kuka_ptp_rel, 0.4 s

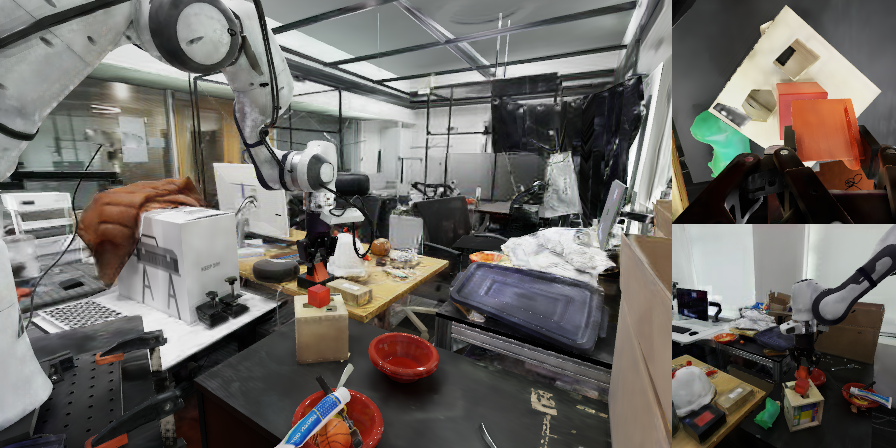R joints -12 44 31 -100 -29 131 -71, 618 172 244, -7 -3 -100, -97 -22 7, 46. Camera 173 -567 551, 56 81 -20, 82 -57 -1

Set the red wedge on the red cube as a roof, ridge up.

PTP_REL {A1 -0.05, A2 0.05, A3 0.01, A4 0.05, A5 -0.10, A6 0.04, A7 -0.04}
GRIP(5.5)
